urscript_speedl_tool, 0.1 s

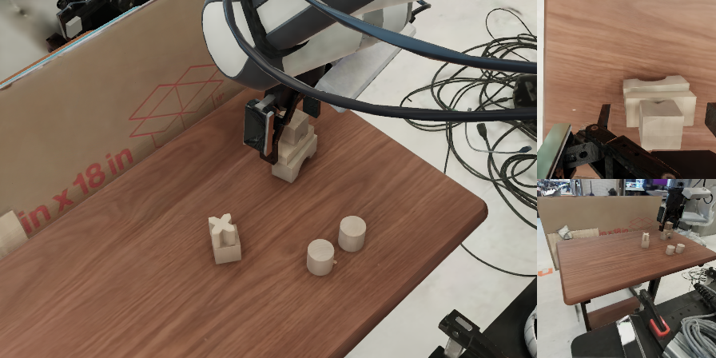R 26 708 638, 0 100 0, -57 0 -82, 86. Camera 751, 0 78 63, 100 0 0

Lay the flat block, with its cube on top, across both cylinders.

speedl(in_tool([0.000, 0.000, 0.000, 0.00, 0.00, 0.00]), a=5)
rq_move(6)
